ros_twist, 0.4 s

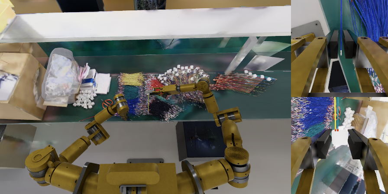R 517 -55 252, 17 85 -50, -12 52 85, 29. L 411 132 21, 0 1 -100, 96 -27 0, 9. Camera -14 -48 1226, 46 2 -89, -1 -100 -2

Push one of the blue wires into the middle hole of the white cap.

right_twist: {linear: {x: 0.000, y: 0.000, z: 0.000}, angular: {x: 0.00, y: 0.00, z: 0.00}}
right_gripper: {position: 0.000}
left_twist: {linear: {x: 0.005, y: 0.003, z: -0.006}, angular: {x: 0.00, y: 0.00, z: 0.00}}
left_gripper: {position: 0.010}
